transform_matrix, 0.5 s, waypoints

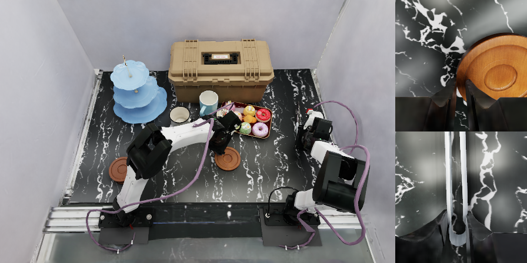R 296 -396 23, 64 -11 -76, -17 -99 -1, 22. L 263 -44 29, 27 -17 -95, -53 -85 0, 12. Camera -184 20 947, 51 2 -86, -1 -100 -3
right matrix: 0.749 -0.171 0.640 0.296 -0.133 -0.985 -0.107 -0.396 0.649 -0.005 -0.761 0.023; gripper: 0.022
left matrix: 0.803 -0.530 0.273 0.263 -0.501 -0.848 -0.174 -0.044 0.323 0.003 -0.946 0.029; gripper: 0.012

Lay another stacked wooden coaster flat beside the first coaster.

right matrix: 0.749 -0.162 0.643 0.296 -0.126 -0.987 -0.101 -0.395 0.650 -0.005 -0.759 0.024; gripper: 0.046
left matrix: 0.808 -0.518 0.281 0.263 -0.491 -0.855 -0.167 -0.044 0.327 -0.003 -0.945 0.028; gripper: 0.025
